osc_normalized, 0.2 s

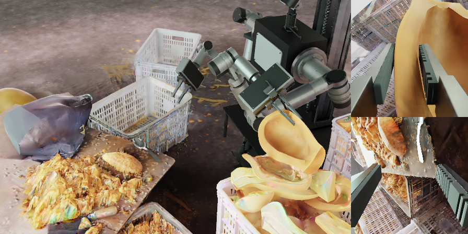R 451 -163 496, 69 47 -56, -57 -13 -81, 46. L 331 588 839, -26 92 -30, 80 3 -59, 20. Camera 1018 1494 1583, -27 -78 -56, -95 32 0

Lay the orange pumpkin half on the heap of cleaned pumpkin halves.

[0.000, 0.000, 0.000, 0.000, 0.000, 0.000, 0.00, -0.014, 0.007, -0.159, 0.005, -0.010, 0.039, 1.00]
